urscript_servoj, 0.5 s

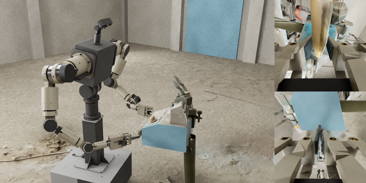R joints 110 -71 49 56 -7 43 -65, 433 -283 767, 70 72 0, 1 0 -100, 4. L joints -83 -116 99 -73 -127 36 62, 442 85 764, 87 -48 9, 0 18 98, 26. Camera 983 -1730 1634, -33 88 -34, 94 35 0
servoj([1.9156, -1.2306, 0.8617, 0.9720, -0.1135, 0.7428, -1.1366]) # right
rq_move(241) # right
servoj([-1.4488, -2.0248, 1.7292, -1.2781, -2.2172, 0.6299, 1.0878]) # left
rq_move(167) # left

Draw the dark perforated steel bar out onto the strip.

servoj([1.8695, -1.1566, 0.8829, 0.9797, -0.1036, 0.8171, -1.1191]) # right
rq_move(255) # right
servoj([-1.4532, -1.9967, 1.7650, -1.2663, -2.2958, 0.6169, 1.1377]) # left
rq_move(255) # left
